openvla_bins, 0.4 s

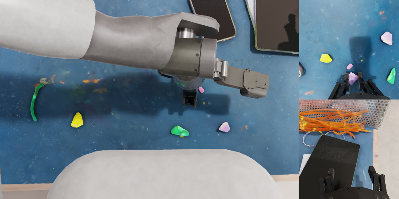R 373 -225 774, -19 -70 69, 97 -25 1, 72. L 88 -20 846, 13 17 98, -14 98 -16, 19. Camera 858, -4 -15 -99

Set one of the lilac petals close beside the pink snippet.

128 128 128 128 128 128 255 128 129 133 129 128 127 113
